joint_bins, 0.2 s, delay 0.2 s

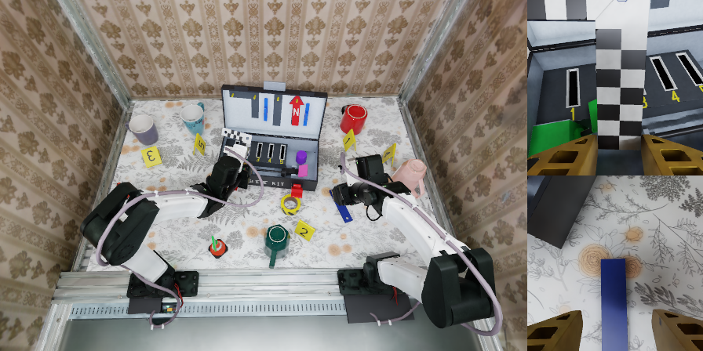R joints 8 63 34 -30 -4 -6, 259 -246 82, 48 15 -86, 30 -95 0, 43. L joints -43 90 37 23 -19 -10, 353 80 103, 83 -28 -49, -31 -95 1, 25. Camera -159 8 901, 51 0 -86, -1 -100 -1

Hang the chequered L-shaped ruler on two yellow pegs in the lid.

128 128 128 128 128 128 121 129 152 142 154 119 132 40
